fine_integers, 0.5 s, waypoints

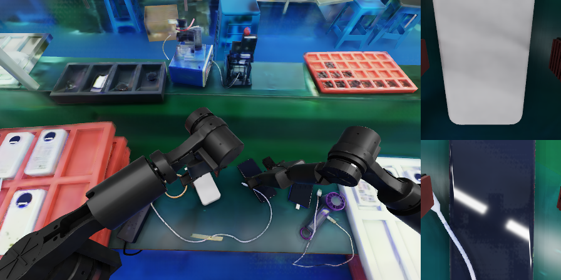R 600 -22 30, 32 17 -93, 46 -89 0, 86. L 578 172 36, 0 -1 -100, 42 -91 1, 86. Camera 373 161 681, 50 -2 -87, -1 -100 1
60048,-2214,3023,-29189,-7133,-5446,8560,57779,17234,3608,30586,6797,-70,8560

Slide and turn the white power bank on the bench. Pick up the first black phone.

61172,-1455,2566,-29150,-7228,-5442,8560,57783,17295,2770,30640,6773,-177,8560
